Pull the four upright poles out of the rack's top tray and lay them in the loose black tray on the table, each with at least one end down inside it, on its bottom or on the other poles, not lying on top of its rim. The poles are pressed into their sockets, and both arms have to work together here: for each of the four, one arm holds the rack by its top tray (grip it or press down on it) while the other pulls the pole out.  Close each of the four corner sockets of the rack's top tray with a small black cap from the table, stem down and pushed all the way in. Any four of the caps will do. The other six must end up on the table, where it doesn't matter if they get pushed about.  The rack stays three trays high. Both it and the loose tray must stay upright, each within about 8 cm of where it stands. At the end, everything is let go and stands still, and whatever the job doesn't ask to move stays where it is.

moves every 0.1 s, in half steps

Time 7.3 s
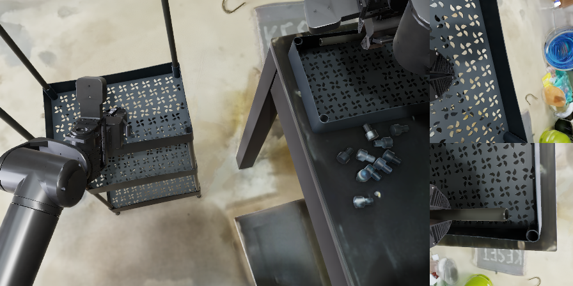C570 R571660363518595525481478596013e607595278 L444716350505574567600500493000e421650231

R498524500
R498512498
hold
hold
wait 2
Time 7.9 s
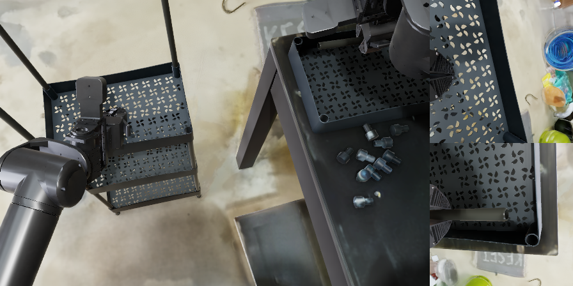C570 R571662363518595525481479596013e607596278 L444716350505574567600500493000e420650231

hold
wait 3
R498508502
R496518500
R498536498
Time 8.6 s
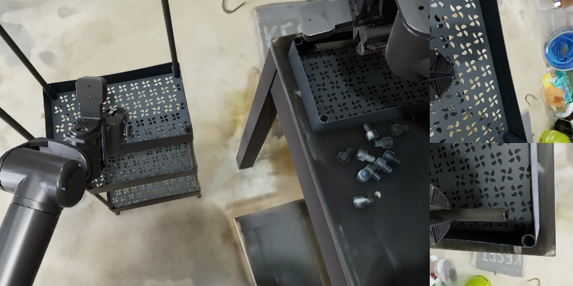C570 R570664363518595525481478596013e606596278 L444716350505574567600500493000e420650231

R500550498498502498490
R500556496
R498554496
R502542496
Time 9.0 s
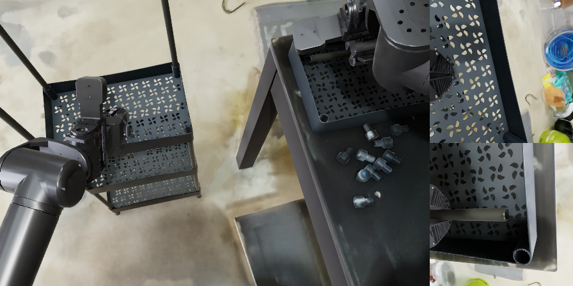C570 R569674363519595525482479596013e604601279 L444716350505574567600500493000e420650231

R502532496
R502518498500500500514
R500510498500500500513
R500504498498500500511
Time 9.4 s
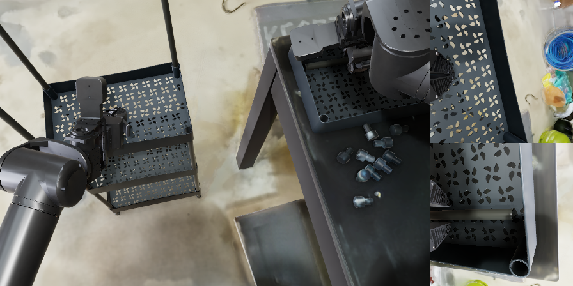C570 R569678363519595525482479596022e604602279 L444716350505574567600500493000e420650231

hold
hold
hold
hold
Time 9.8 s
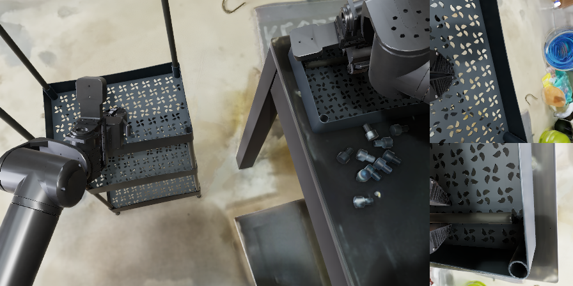C570 R569678363519595524482479596024e603602279 L444716350505574567600500493000e420650231

R500484500
R500470498
R496448498
R496434496
